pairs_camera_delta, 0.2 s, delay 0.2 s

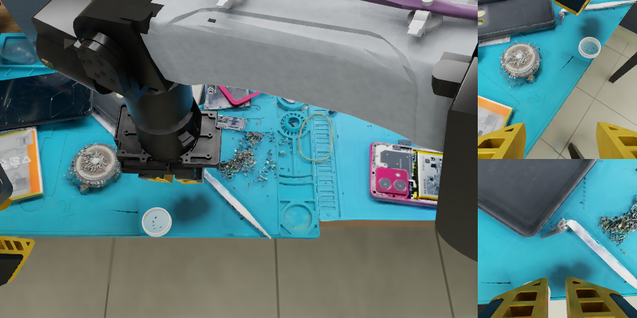R -68 15 542, 0 46 89, 100 4 -2, 8. L -220 63 466, 57 -5 82, 58 73 -37, 46. Camera 537, 0 -46 -89

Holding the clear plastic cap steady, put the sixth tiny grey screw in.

R: position x=+37 y=-42 z=+8 rotation rx=-0.2 ry=+10.3 rz=+19.7 grip=-1 | L: position x=+10 y=-2 z=+2 rotation rx=+0.3 ry=+1.3 rz=+0.4 grip=-1
